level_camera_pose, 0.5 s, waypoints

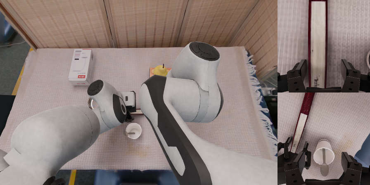R 69 615 204, -21 97 -9, 38 0 -92, 55. L -55 840 260, 34 94 0, 4 -1 -100, 52. Camera 873, -2 91 41, 100 2 0
R517654301479597491538500408055 L486710315534594500504499400052

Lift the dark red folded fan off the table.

L488712317537593501504500400052
